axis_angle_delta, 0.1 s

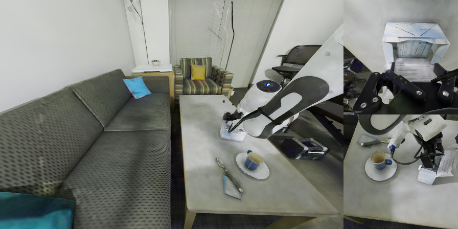R 737 -5 99, 45 -21 -87, 42 91 0, 86. Camera 266 471 521, 83 -13 -54, -17 -99 -2

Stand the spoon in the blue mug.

position: -6.6 3.8 1.9; rotation: 0.11 0.61 0.79 5.6; gripper: 4.5
